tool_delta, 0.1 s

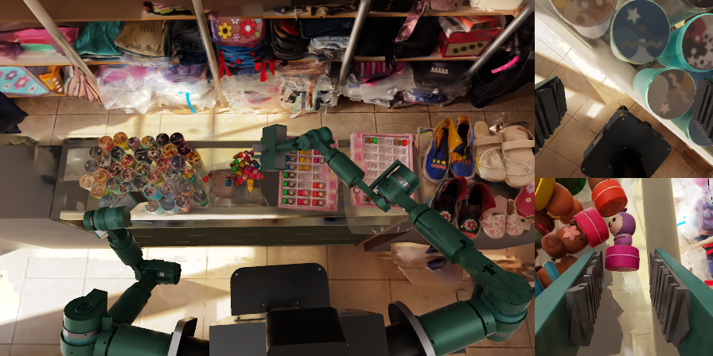R -52 1248 494, -54 82 22, 5 -23 97, 29. L -438 1164 257, -1 96 29, 74 -19 65, 80. Camera 1272, -1 95 30, 100 1 0

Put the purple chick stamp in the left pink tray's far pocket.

R502499501500500500501 L500500500
